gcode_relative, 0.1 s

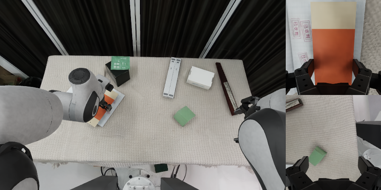R 322 -314 323, 0 0 -100, -98 18 0, 85. L 461 202 46, 0 0 -100, -50 -87 0, 65. Camera 215 -2 854, 36 0 -93, 3 -100 2

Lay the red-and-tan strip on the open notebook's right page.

T2 G91 G1 X0.4 Y-0.3 Z-2.1 A0.0 B0.0 C0.0 S50.0
